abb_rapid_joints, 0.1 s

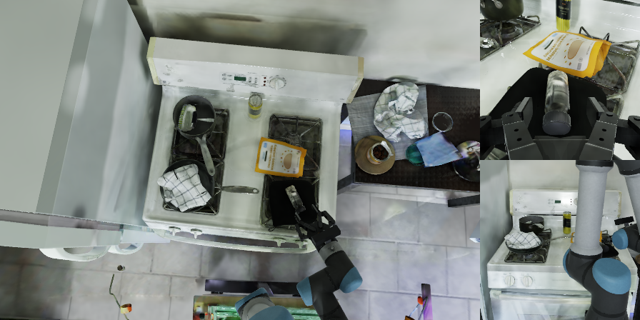R joints -236 -87 150 -159 -30 -83, 464 -66 291, 74 44 -50, 51 -86 0, 58. Camera 351 165 1597, 21 2 -98, 10 -99 0
MoveAbsJ [-235.8,-86.6,149.5,-158.5,-30.3,-83.3], vmax, fine, tool0;
g_MoveTo 57.7;

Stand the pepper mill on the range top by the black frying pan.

MoveAbsJ [-234.6,-83.3,149.6,-164.0,-30.4,-81.0], vmax, fine, tool0;
g_MoveTo 57.8;
